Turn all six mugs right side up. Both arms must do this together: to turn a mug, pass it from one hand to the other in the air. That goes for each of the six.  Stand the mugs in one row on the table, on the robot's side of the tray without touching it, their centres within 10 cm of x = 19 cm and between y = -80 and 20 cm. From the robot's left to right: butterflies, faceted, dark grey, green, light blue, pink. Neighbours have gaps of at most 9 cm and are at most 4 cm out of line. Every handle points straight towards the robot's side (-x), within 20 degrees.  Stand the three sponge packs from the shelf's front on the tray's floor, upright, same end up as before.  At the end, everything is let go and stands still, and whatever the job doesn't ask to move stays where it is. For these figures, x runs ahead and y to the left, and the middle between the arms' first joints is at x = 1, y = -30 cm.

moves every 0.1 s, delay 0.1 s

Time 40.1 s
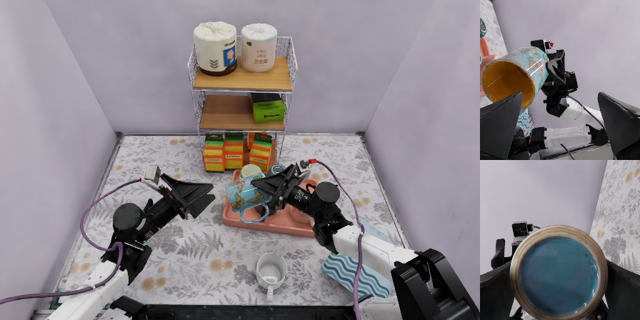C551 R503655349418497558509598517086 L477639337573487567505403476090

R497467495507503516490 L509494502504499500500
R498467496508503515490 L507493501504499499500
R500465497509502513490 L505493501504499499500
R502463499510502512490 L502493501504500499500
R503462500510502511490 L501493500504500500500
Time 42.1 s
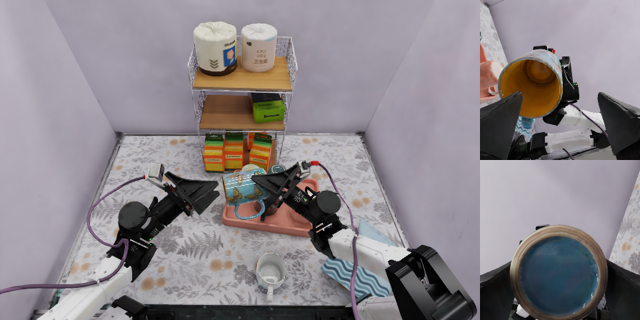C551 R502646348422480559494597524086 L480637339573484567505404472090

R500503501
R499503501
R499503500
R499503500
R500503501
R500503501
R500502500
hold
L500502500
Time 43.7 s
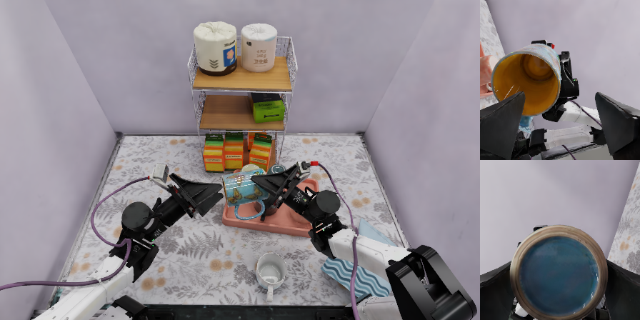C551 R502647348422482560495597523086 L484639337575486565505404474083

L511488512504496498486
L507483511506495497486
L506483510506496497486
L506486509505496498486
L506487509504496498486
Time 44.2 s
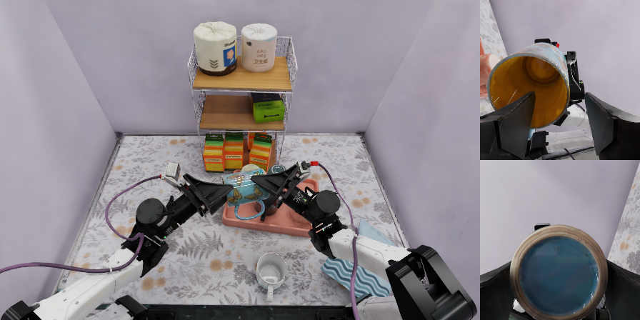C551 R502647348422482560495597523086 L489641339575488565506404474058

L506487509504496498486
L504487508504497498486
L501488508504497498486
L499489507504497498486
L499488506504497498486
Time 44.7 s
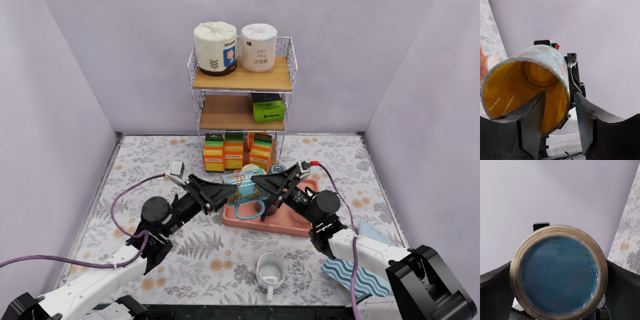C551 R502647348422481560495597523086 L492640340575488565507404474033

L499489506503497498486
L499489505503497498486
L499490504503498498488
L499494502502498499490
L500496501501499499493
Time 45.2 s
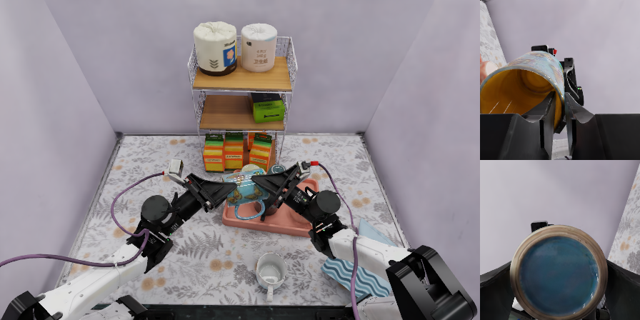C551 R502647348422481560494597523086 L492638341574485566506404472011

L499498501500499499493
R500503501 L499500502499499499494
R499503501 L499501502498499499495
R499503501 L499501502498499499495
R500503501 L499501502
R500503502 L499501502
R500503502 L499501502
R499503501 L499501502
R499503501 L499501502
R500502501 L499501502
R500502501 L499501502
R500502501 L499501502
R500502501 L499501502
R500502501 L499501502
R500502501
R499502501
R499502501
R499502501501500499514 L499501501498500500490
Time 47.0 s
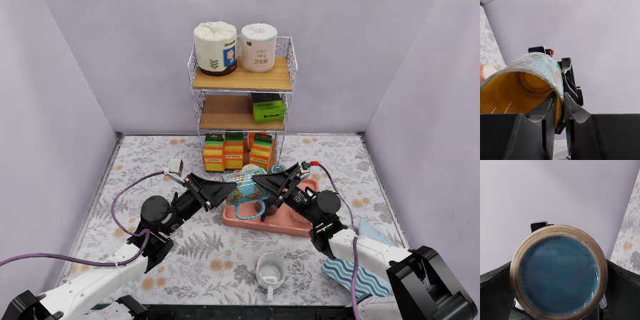C551 R502646348422481560493597522086 L492637341574483566506405469009

R500502501501500499505
R499502500501500499505
R500500500495499503500 L502500495503502502495
R501497500492498506500 L504497493506504503495
R501497500491498506500 L504497493507504503495
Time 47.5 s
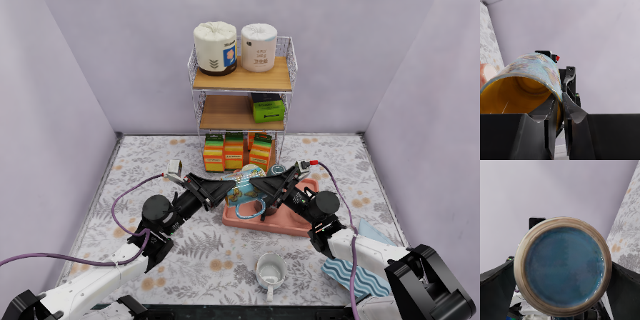C551 R501648348421481559500595531090 L491638343571486569504403477007

R516498504490499505500 L493501493505503508495
R530499508490499504500 L484505493502502512495
R533499509491500503500 L481506493500501512495
R533504509489502496500 L471510495497499515495
R525510503486501489500 L465513495495499518495
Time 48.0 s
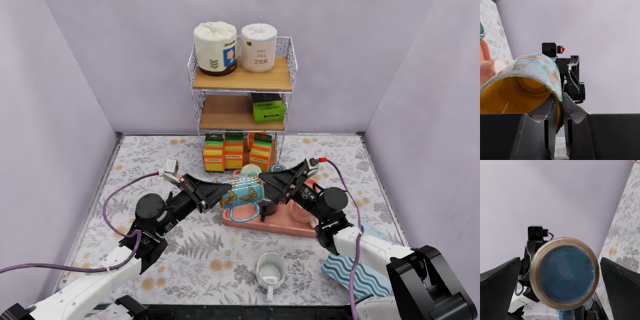C551 R509647352424481562500596530090 L487641342573493568513404477007

R514517500484499488500 L473503493498501514495
R511530503480500484500 L471494489500503514495
R509543505475501481500 L472491486501504514495
R508547505474502482500 L476492485501505512495
R511545504475503481500 L471496486500504515495
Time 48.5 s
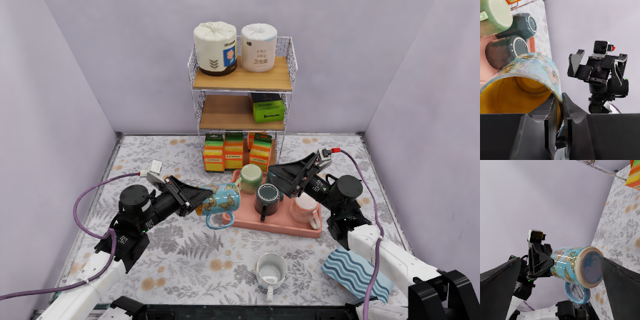C551 R515644354425492565514595528090 L473649343567518572536407489006

R513545502475504480500 L470501484498505517495
R513542501476504482500 L476500485498506514495
R514543501476506481500 L473502484498505516495
R514545500476508479500 L473506482497506517495
R513543499477507482500 L479503483498506514495
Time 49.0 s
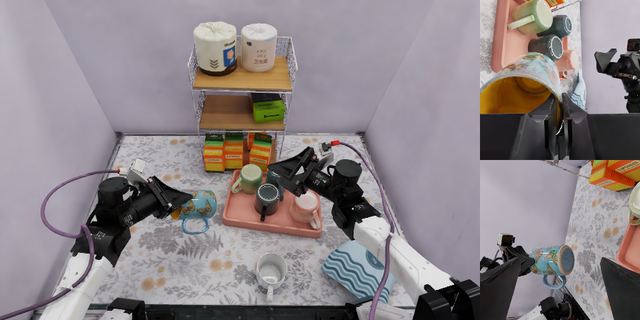C551 R518649358428515568535592517090 L459654341559537571555416498006

R512545499476508481500 L475505484498505515495
R511550499475508479500 L474511483496506517495
R509550498475508482500 L479508485496506514495
R507552497475508480500 L475510484495505516495
R508553495475509479500 L474513482495505518495
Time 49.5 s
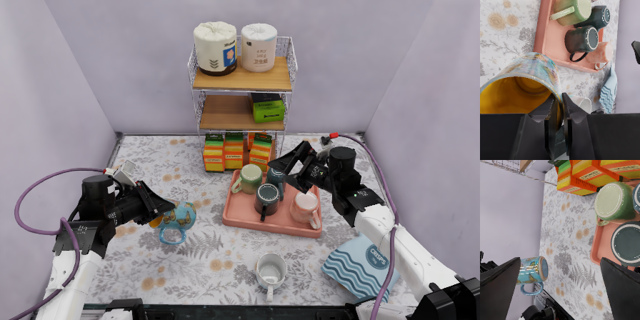C551 R522652362440534572554584505090 L447658337549555568571430505006

R507548494477508482500 L478510485496504515495
R508548494477509480500 L474514484495502517495
R509550493476510478500 L473517482494502518495
R508545492478509481500 L477513485496502515495
R508547491477509479500 L475516483495501517495
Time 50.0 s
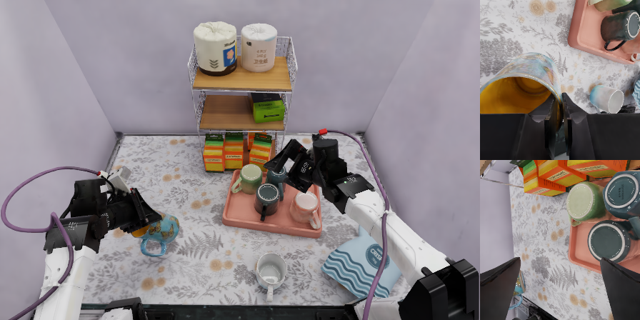C551 R521659366454553571570571493090 L436665331536570562584447510006

R511549490477511478500 L473517480494501519495
R510544490479510480500 L478514483496501516495
R509545489478510479500 L475517479495500518495
R511546487478511477500 L473520477494499519495
R512541488480510479500 L477520479494499516495
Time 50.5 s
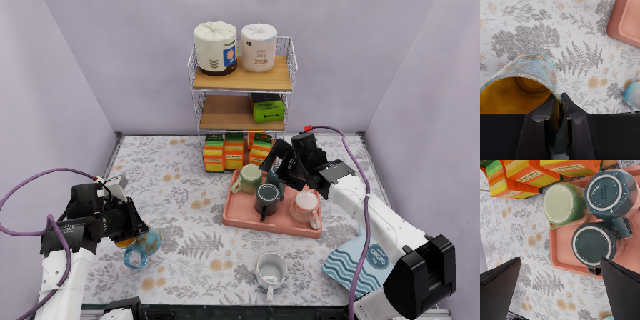C551 R519665369470568567582554481090 L427670325520580557594467513006

R512542486479511478500 L475529477492499517495
R514543484479511477500 L474533477491499517495
R514539485480511478500 L475533478491499517495
R514539483480511478500 L480532483493499513495
R516538480481512479500 L485530489496499510495
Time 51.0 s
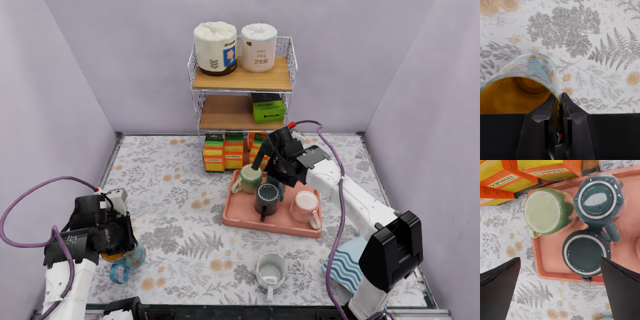C551 R517671373488578562590535473090 L418679318502586551598488516006

R517534480482512481500 L490529493497500507495
R517531479483512483500 L492524497499500505495
R518529478484511485500 L493518501501500505495
R518527479485511485500 L494515503502500504495
R518526479486510485500 L495514503502500503495
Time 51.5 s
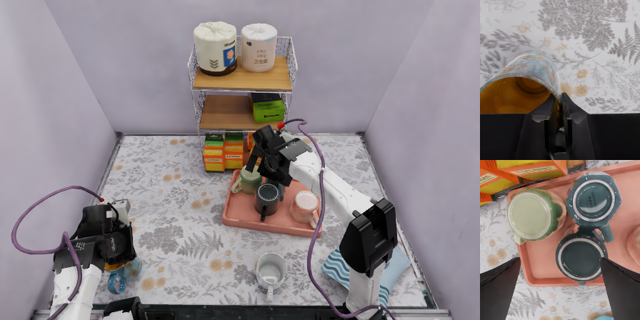C551 R516676375502583556592520467090 L416688314497589546598495517006

R516526479486510485500 L496513503
R516526479486510485500 L497513502
R517525479486510485500 L498513502
R518524478486510486500 L498511501
R519521476487509488500 L498509501
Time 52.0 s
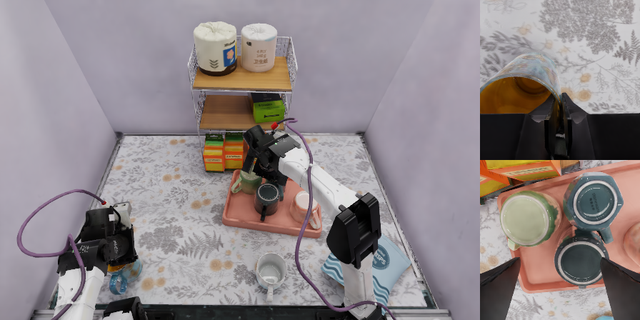C551 R515679376511584553593511464090 L415692315496588547598495518006

R520519475488509490500 L498506502
R520517475489508491500 L498505502
R519516477490508492500 L498505501
R518516478490508492500 L498505500
R517515479491507492500 L498505500
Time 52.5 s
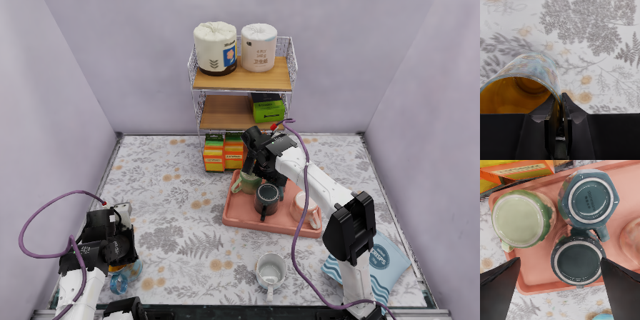C551 R516680375515585550592507461090 L415693315495588548598496518006

R514515480491505493500 L499502500
R512512483492503494500
R510510486493502495500
R508508490495501497500
R505506493497500498500
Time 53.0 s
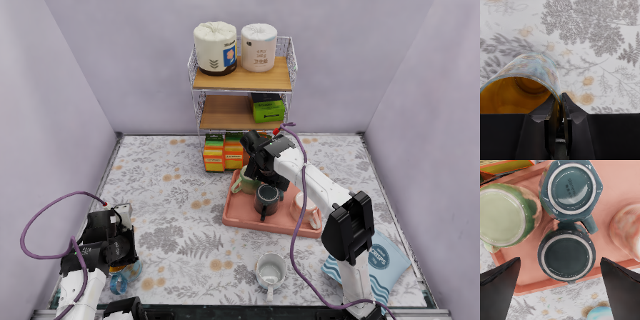C551 R519682371522587545590500456090 L415693315495588548598497517006

R502503497
hold
R499495502
R499495502
R499496502
R498496502
R498496502
R498496502
R499496502
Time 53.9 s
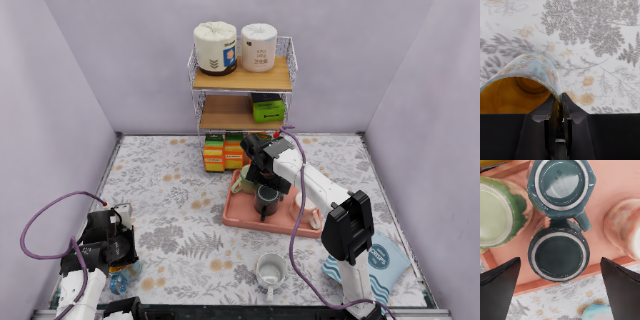C551 R520685369524588542590497456090 L415693315495588548598497517006

R499496501
R499496501
R499497500
R499497500
R500497500
R499502497 L500500500500500500529
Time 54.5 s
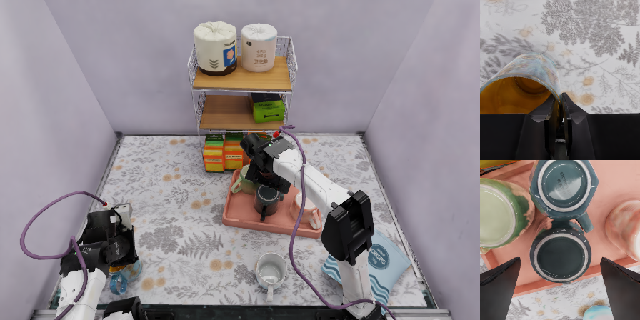C551 R520685370523588542590498456090 L415693315495588548598497517006

R497508493 L500500500500500500529
R497517492 L500492500499500500525
R497523493 L501484498
R497523498 L501474498
R497520501 L502471496
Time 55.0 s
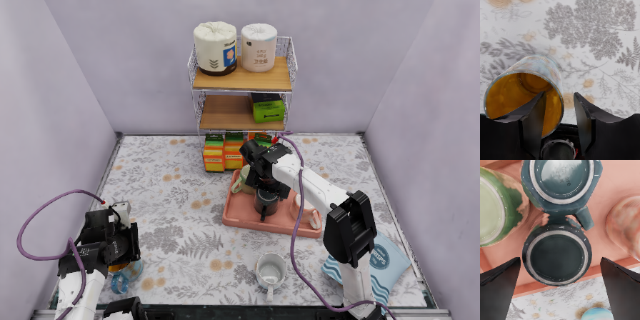C551 R520690367523588541590496457090 L414690317493586551598498517034

R498515502 L503476493496500498500
R498510502 L503485490494500498500
R498508502 L503490489494500498500
R499506501 L503492490494501498500
R499506500 L503492491494501498500
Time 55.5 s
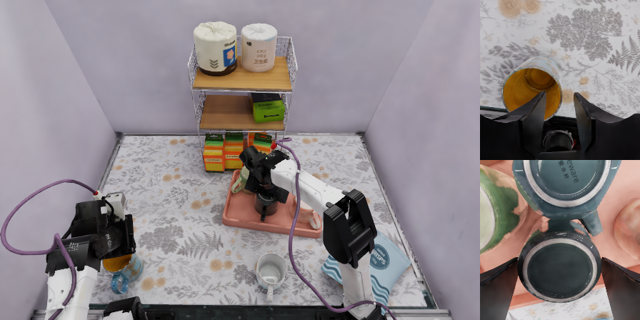C551 R519696368523588542590497457090 L414680317493585552598498517034

R500506500 L503492492495500498500
R500505500 L503493492495500498500
R500505499 L503493492495500498500
R500506499 L503493493496500497500
R501504498 L503496493496500497500
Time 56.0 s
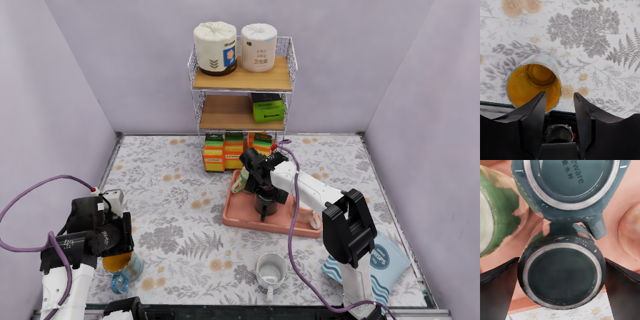C551 R519698368522588543590498457090 L414676317493585552599498517034

R500503499 L503500493496500498500
R501502498 L503502493495500498500
R501502498 L503502494496500498500
R501502498 L503501494496500498500
R501501498 L503501495496500498500
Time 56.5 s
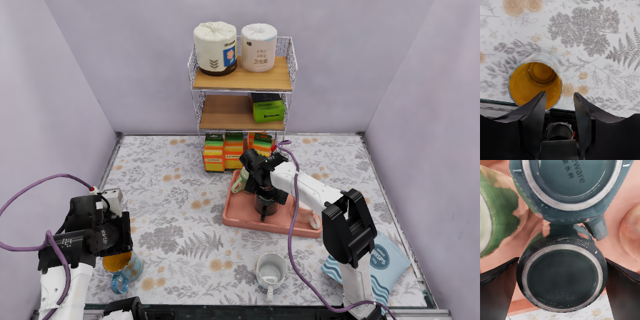C551 R519699368522588543590498457090 L413675316493586551599498517034

R501501498 L503501496497500498500
L502501497
L502501498
L502500499
R499498501 L502499500
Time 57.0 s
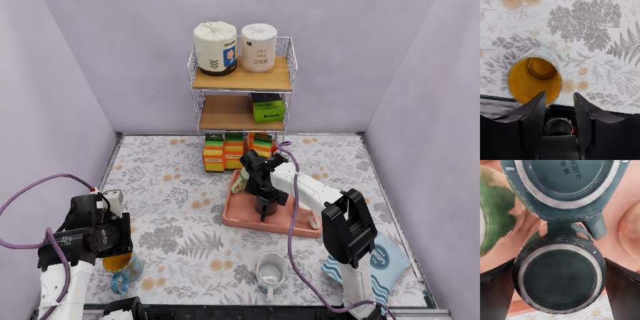C551 R519699367523588542590498457090 L414676315493587548599498517034

hold
hold
hold
R501500501500500499460 L508498504502501495540
R500500501500500499460 L514496507504502492540
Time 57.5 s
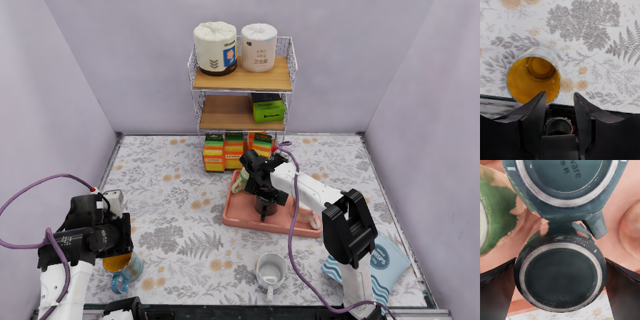C551 R519699367522588543590498456087 L414676315494587548599497517046

R501492498500500500460 L521494511506504488540
R501484496500500500460 L526492514508505485518
R502473493500500500460 L529490517509505483513
R502462491 L532489520511506481500
R500450488501499505490 L534488521511506480500
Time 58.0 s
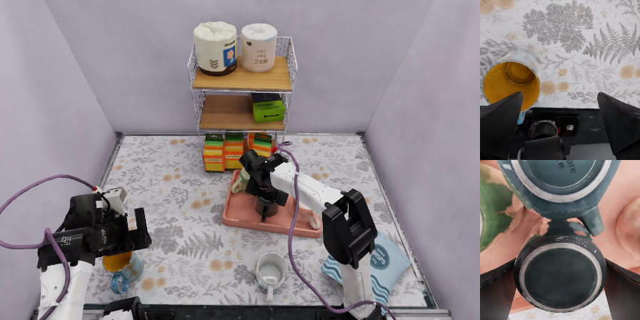C551 R520698366524588541590496456087 L421674317509585552597482513090

R498442487502499510490 L535489521512507480500
R494442482501498517490 L536490521511507480500
R489446479499498523490 L537492520511508479500
R484454476497497528490 L537494519510508479500
R484461476495496531490 L536493519510507479500
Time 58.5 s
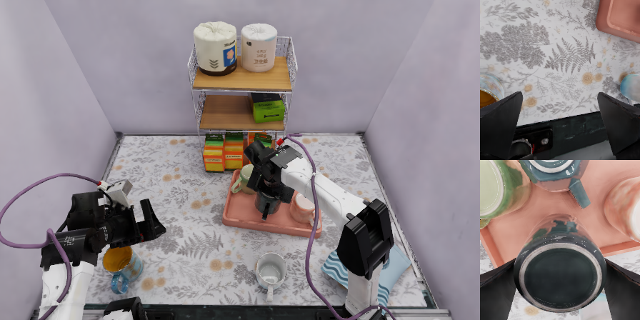C551 R519681360513590542591507458087 L433670324531574560591459503090

R484468476494496532490 L536492519511507479500
R482471477494496533490 L536490519511507479500
R477470481495495535490 L536490519511507479500
R473468484496494536490 L536488519512508479500
R472467488497494537490 L535487519512508478500
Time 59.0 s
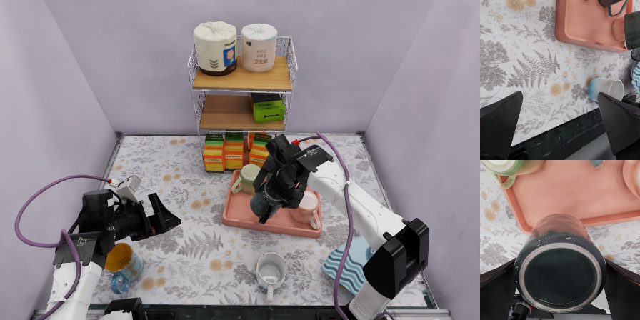C551 R517671350485592536585531458087 L445668329551559563579439493090

R471467491498494538490 L534486519512507478500
R471467493498494539490 L534485519513507479500
R470465494498493539490 L535484519513507479500
R469463496499493540490 L534483519513507479500
R469461497500492541490 L533481519514507479500
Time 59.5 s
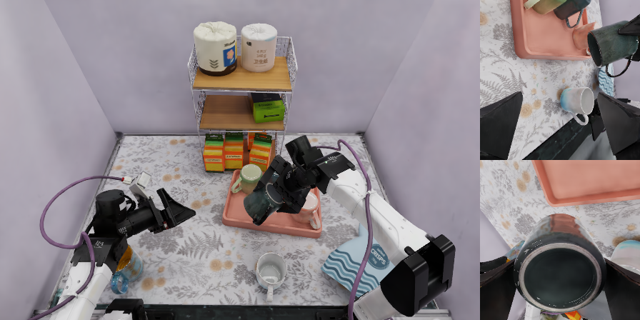C551 R513666346456584531571554455087 L457665334567537564561423480090

R470460497500492541490 L532482519513506479500
R470457498501491542490 L532481517514506479500
R471455499502491542490 L532479516515506478500
R473454498502490542490 L530478514515505479500
R478456498504490535490 L521477510515503483500
